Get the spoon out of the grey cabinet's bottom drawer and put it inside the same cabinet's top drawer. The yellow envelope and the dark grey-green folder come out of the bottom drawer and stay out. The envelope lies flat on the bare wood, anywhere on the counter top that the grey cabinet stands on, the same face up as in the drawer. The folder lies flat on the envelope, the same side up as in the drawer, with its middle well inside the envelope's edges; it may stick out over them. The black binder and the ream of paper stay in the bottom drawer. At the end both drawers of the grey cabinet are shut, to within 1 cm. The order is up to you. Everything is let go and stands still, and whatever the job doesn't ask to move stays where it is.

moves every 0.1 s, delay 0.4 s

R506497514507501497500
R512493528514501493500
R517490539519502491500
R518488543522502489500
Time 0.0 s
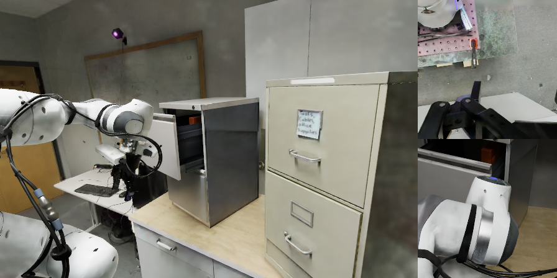C514 R414595429467594489427483566083e390526327

R518487543523501489500
R517487543524501489500
R516488543525501489500
R516488543525501489500
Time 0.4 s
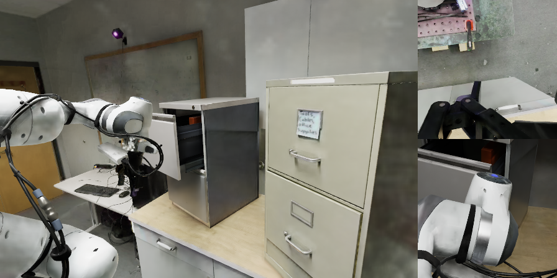C514 R418594437473596500427479565083e390526326

R516488542524502489500
R517488542524502489500
R517488542524501489500
R518488542524501489500
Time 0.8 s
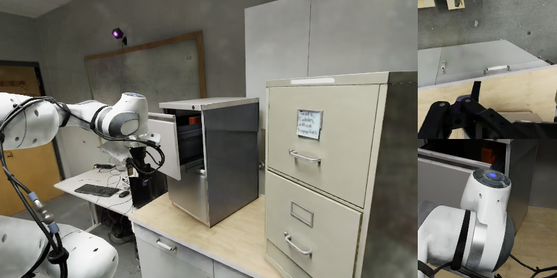C514 R424590451485596523425473561083e388528324

R511492528517500493500
R510493526515500494500
R510492527515500494500
R511492529515500493500
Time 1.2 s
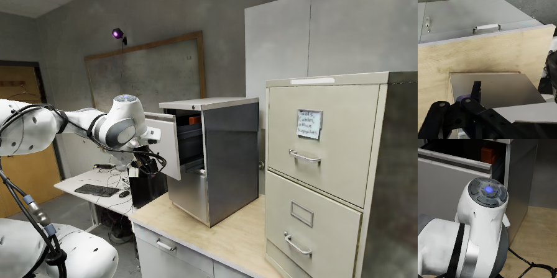C514 R430586465496589546423468556083e387529324

R507495521510500495500
R506497518509500496500
R506495517508500496500
R505495516508500496500
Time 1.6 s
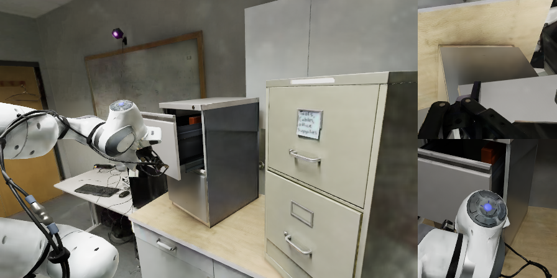C514 R433584472502581558422465552083e388528324

R504496515507499497500
R504497513507499497500
R504497512507499497500
R504497512506500497500
